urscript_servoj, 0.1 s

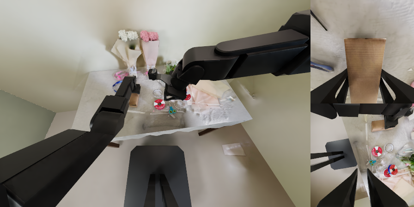R joints -87 31 101 -123 -83 -12 63, 430 -25 324, 6 30 -95, 98 -17 0, 23. L joints 37 -3 -8 43 7 2 -71, 664 195 36, 14 0 -99, -4 -100 0, 57. Torso joints 20. Base. Camera 218 25 630, 50 0 -86, 0 -100 0
servoj([-1.5149, 0.5429, 1.7695, -2.1406, -1.4401, -0.2171, 1.0921]) # right
rq_move(197) # right
servoj([0.6395, -0.0439, -0.1474, 0.7506, 0.1274, 0.0277, -1.2416]) # left
rq_move(109) # left
set_torso([0.020])
set_base([0.000, 0.000, 0.0000])

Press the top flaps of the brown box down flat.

rq_move(193) # right
servoj([0.6396, -0.0416, -0.1474, 0.7446, 0.1280, 0.0272, -1.2394]) # left
rq_move(36) # left
